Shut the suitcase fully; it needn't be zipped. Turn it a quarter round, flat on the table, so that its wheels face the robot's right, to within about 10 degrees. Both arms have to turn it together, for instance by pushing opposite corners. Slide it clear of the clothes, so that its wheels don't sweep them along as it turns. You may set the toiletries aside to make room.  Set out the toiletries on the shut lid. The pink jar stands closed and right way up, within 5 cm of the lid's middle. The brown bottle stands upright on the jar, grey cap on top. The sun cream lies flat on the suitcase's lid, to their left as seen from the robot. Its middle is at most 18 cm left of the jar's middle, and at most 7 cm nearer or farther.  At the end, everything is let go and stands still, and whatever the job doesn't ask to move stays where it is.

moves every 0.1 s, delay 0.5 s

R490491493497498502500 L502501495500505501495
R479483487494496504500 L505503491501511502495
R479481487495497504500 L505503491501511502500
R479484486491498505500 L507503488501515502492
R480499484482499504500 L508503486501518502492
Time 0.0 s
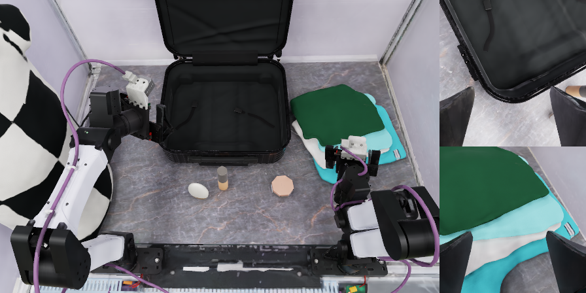C560 R596717370534508594592475469087 L453689380548557567586483452086

R475501479478498504500 L509503483501521503494
R482494482486499504500 L509501487502517502500
R484493480486501504500 L510500486502518502492
R482499477484501504500 L510498486503519501492
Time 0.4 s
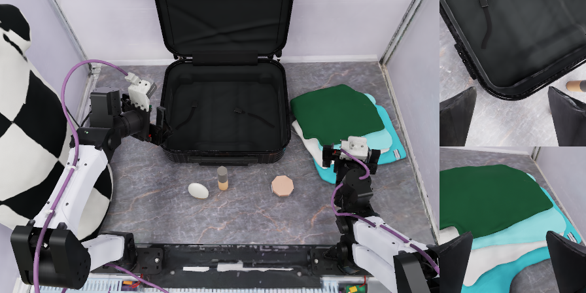C560 R589705367527502596595481474087 L454690378550559563584485447080

R473495473483499505500 L511499484503521502494
R481488480490500505500 L509497488502517500500
R485496479490502505500 L509497488502518500494
R485505477489503505500 L510496488503519500494
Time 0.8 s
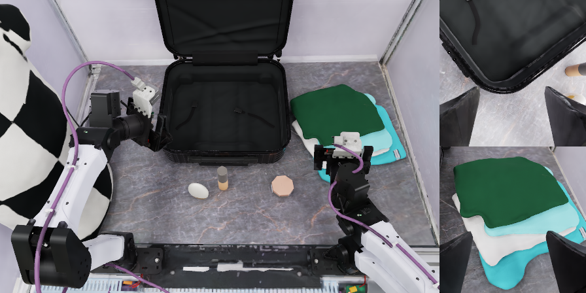C560 R580703363520516597597482483087 L456692374556561556576488436073

R474508473488501506500 L511495487504521501495
R480502481492501506500 L510491491505517500500
R485508483493504506500 L510490490505518499495
R487514484494505506500 L512492489505519499495
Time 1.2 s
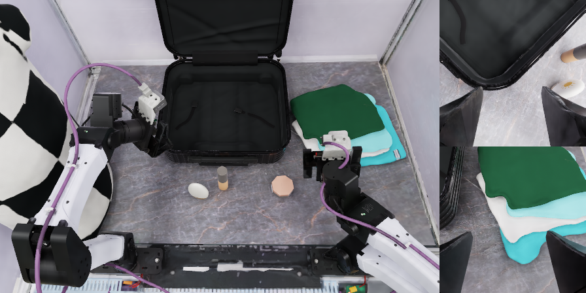C560 R571702357512529595598483493087 L457694370561563548568489427066

R479518482493503507500 L513494487504522500500
R483512487495502506500 L512493489504518499500
R485512489496504506500 L512494489504518499500
R483513489497503507500 L513495487504520498500
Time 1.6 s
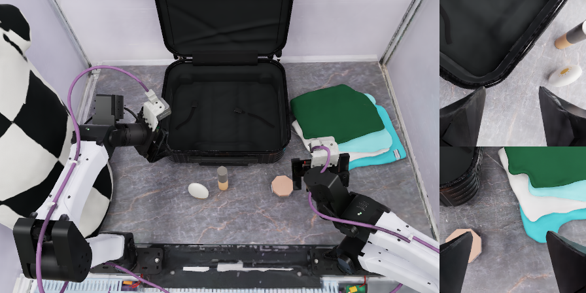C560 R562705350505541591599486501087 L459697367565565538557490419060

R477520486495501507500 L515498484503522499500
R483514490497502506500 L513495488503518498500
R485518490496503505500 L515499485503521498500
R482520489496502507500 L516502482504525499500
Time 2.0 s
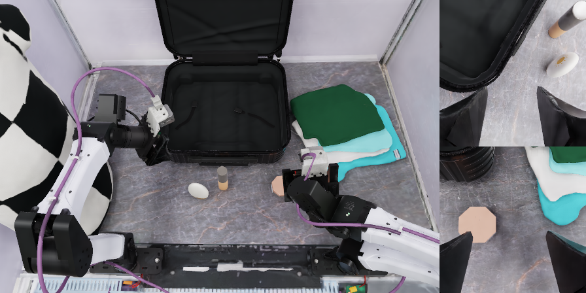C560 R556713344502550586599489504087 L459699364568567530546493412057

R485516491497501506500 L518508478503529499500
R491510495499502505500 L517511476503530500500
R496502500500503505500 L514505481502524498500
R497498501501503505500 L513504483502521498500
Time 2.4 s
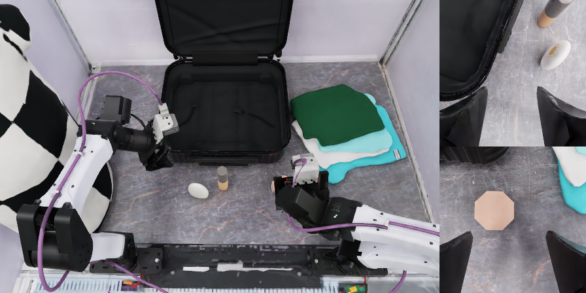C560 R550719340498556583599493507087 L461702360569569520533494406057

R498498501501502503500 L512504484501519497500
R498498501501501502500 L512505484501518497500
R499498501 L510504484500516497500
R499498501 L509502487499512497500
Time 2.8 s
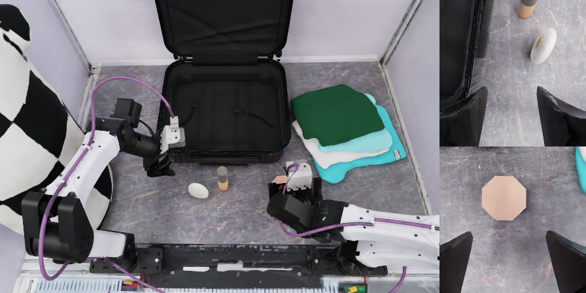C560 R547724337497559581600495508087 L464707355569572504510496401057

L508502486498510497500
L507503486497509498500
L507503486497510498500
L506505485497510499500
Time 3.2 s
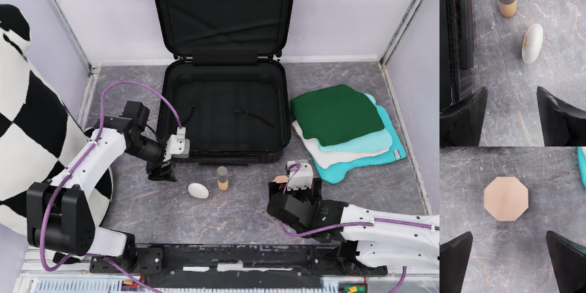C560 R546724337496559581600498506087 L467711352567574494492499400057

L505505485497509499500
L504503487497507499500
L503502488496505499500
L502501489496503499500
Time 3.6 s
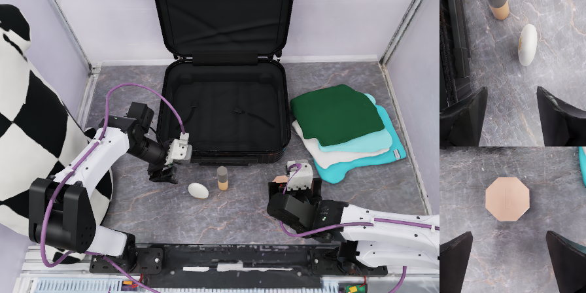C560 R546724337496559581600498506087 L468712351567574490485500401057

L501501489495502499500
L501500489496502499500
L501500490496502499500
L501500491496502499500
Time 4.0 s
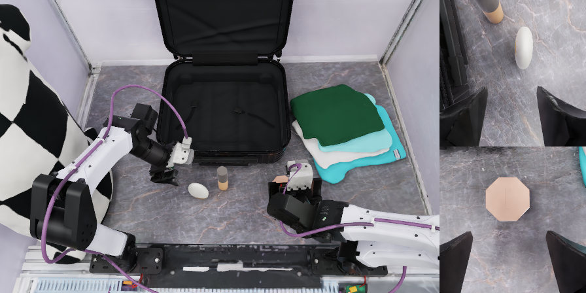C560 R546724337496559581600498506087 L469713350566574487478502402057

L502499493497501499500
L502499495
L503499498
L502498499
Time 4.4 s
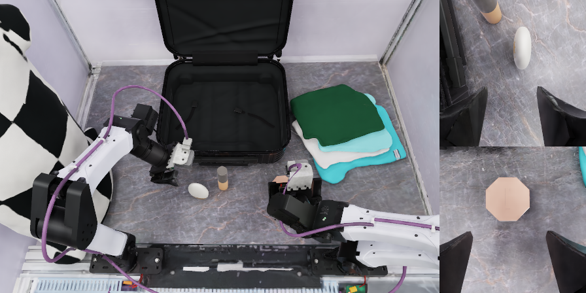C560 R546724337496559581600498506087 L469713349565574485478500403057

L502498500
L502498500
L502498501
L501499501
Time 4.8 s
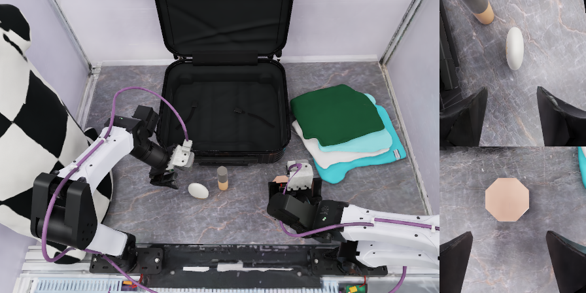C560 R546724337496559581600498506087 L469714347565574483476498403057

hold
hold
hold
R497510509 L508510498
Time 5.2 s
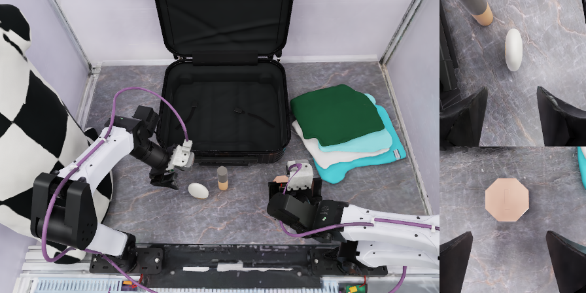C560 R546724338496558581600498506087 L469713347565574482476498403057

R494520517 L515520495500501500500
R492528524 L522528493
R492533525 L525528497
R489523517499496502500 L518518505504498499500
R486515515500495505500 L516515509504497499500
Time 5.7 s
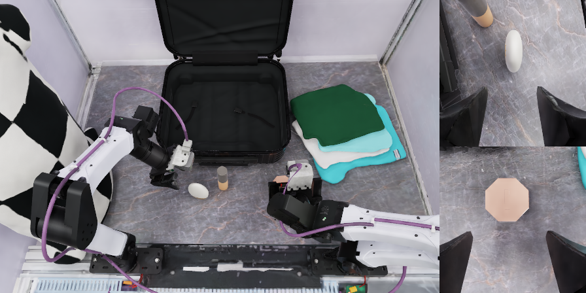C560 R546724338496558581600498506087 L470713347566573482476498403057

R485510515500495507500 L515513511504497499500
R489515516499496505500 L516516508503497499500
R493519513498497503500 L515516505502498500500
R492515509498496503500 L512512507503497500500
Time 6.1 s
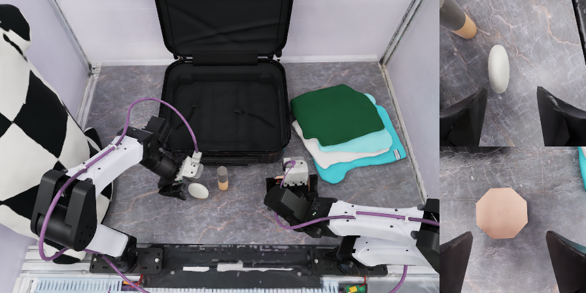C560 R547733344502559581600492503087 L476722340564573477472494404057

R491508505499496504500 L508506510503497500500
R493505502499497504500 L504503510504497500500
R495504500498497503500 L502503509503498501500
R498506498497498502500 L501503508503498501500
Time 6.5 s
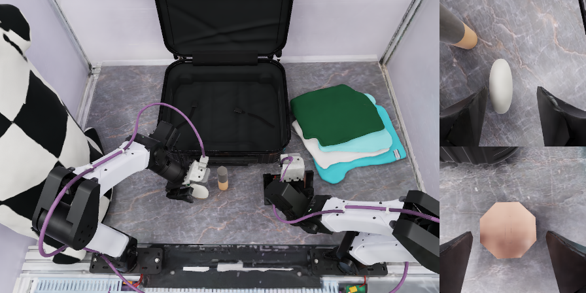C560 R545735349499557582600496504087 L479726340565573478473495404057

R499507497497498501500 L500503507503499501500
R499507497497498501500 L500503507502499501500
R500507498497498501460 L499503506502499501460
R500505498498499500460 L499502505502499502460
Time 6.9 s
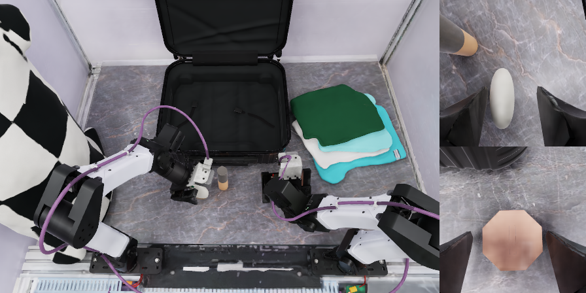C560 R543736351497556583600497505087 L482727341566572479474496404057

R500503499499499500460 L499501504502499502460
R499502499499499500460 L498501502501499502480
R499502498499499500460 L498501502501499501482
R500502498499500500460 L498501502501500501483
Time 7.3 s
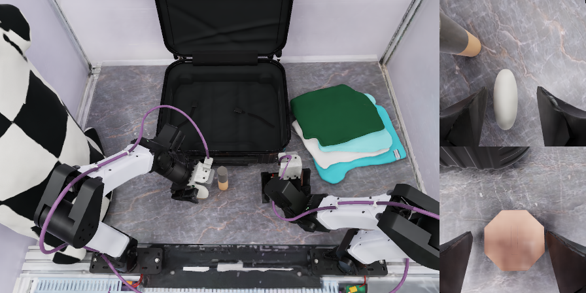C560 R543737351496557582600498506081 L482727341567572480474497403051

R500502498 L498501501501500501483
R500497498 L498496501
R500492499 L498491501
R501488499 L498487501
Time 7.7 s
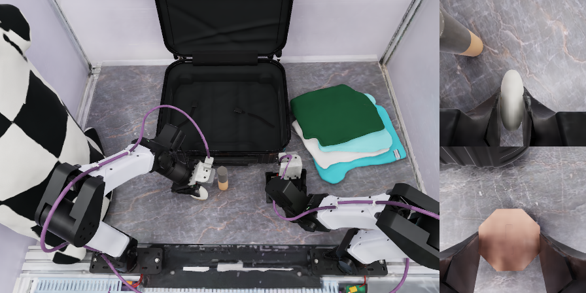C560 R543737351495558582600499507063 L482728342567572481475497403019

R501484499 L498483501
R499484501 L499483501
R497484503 L502483502
R494485506502501502490 L504484503
R494485506503501503490 L505484503502501497490
R494485507503501503490 L505484504502501496490
R494485507503501503490 L506484504502501496490
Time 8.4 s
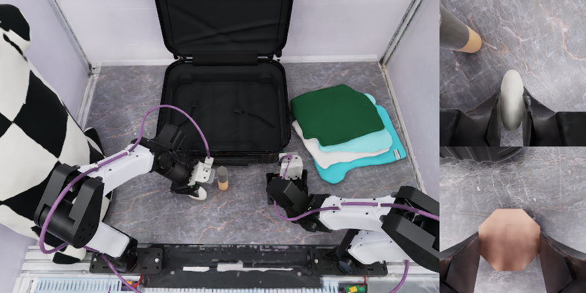C560 R544737349495560580600497508063 L481728342565574481476496403018

R494486507503501503490 L506485504502501496490
R495489506503501502490 L505490501501501497490
R499494503 L503496498
R501498501 L502499497
